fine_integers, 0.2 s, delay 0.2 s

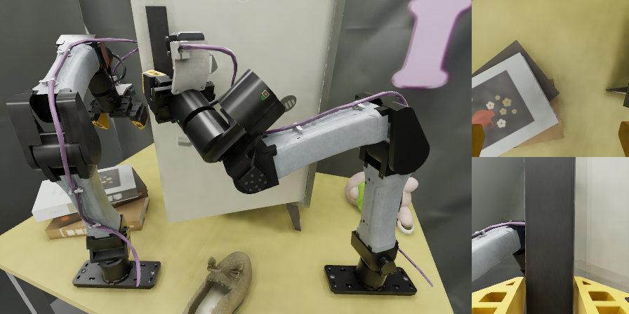R 30 138 489, 73 56 38, 61 -79 1, 29. L 274 352 307, 46 -2 -89, -1 -100 2, 93. Camera -407 3 561, 89 2 -46, 3 -100 0
3048,13817,48880,-14168,-4889,-21300,2938,27410,35241,30712,30329,-75,7423,9300

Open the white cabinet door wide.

-3648,9940,49466,-12820,-6131,-19545,0,27406,35236,30714,30327,-76,7423,9300
